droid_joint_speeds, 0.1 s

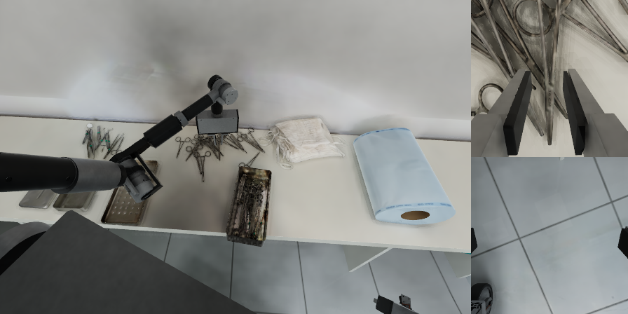R joints 91 -75 -88 -80 17 61 -6, 466 -430 -210, 34 1 -94, 0 -100 -1, 82. L joints -126 -85 119 -74 -16 102 -57, 698 363 43, 8 6 -100, 51 -86 -1, 18. Torso joints 544. Base. Head 25 50. Camera 139 34 723, 58 26 -77, 43 -90 2

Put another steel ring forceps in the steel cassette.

[0.00, 0.00, 0.00, 0.00, 0.00, 0.00, 0.00, 0.00, -0.18, -0.07, -0.12, 0.50, -0.26, -0.05, 0.19, 0.80, 0.000, 0.000, 0.000, 0.00, 0.00, 0.00]
